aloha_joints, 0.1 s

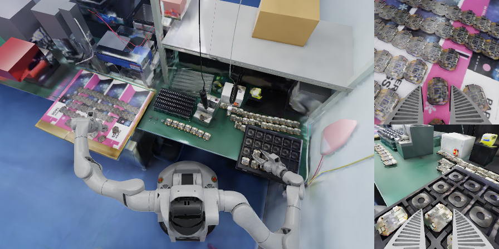R joints -127 -39 51 -107 30 -15 52, 358 -492 56, 71 34 -61, 47 -88 5, 59. L joints 22 71 39 -65 -48 68 -29, 563 625 70, 41 3 -91, 6 -100 0, 58. Camera -105 -6 1406, 46 0 -89, 0 -100 -1
[0.378, 1.248, 0.675, -1.130, -0.831, 1.185, -0.506, 0.48, -2.222, -0.684, 0.892, -1.874, 0.527, -0.263, 0.903, 0.49]

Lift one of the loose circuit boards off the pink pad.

[0.403, 1.237, 0.668, -1.120, -0.841, 1.162, -0.492, 0.48, -2.222, -0.684, 0.892, -1.875, 0.527, -0.263, 0.903, 0.50]
